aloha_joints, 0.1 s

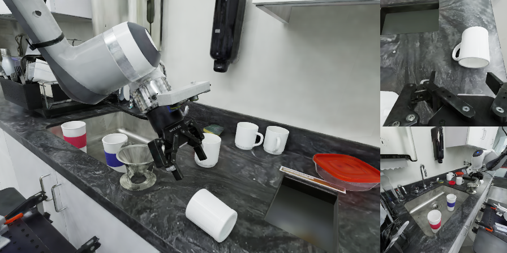R joints 21 -10 -48 -153 -77 141 -50, 374 -269 235, 5 -60 -80, -99 5 -10, 84. Camera 21 -470 498, 79 49 -36, 55 -83 8
[0.368, -0.178, -0.842, -2.670, -1.336, 2.470, -0.865, 1.00]

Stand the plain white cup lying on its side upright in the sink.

[0.342, -0.154, -0.831, -2.686, -1.400, 2.406, -0.738, 1.00]
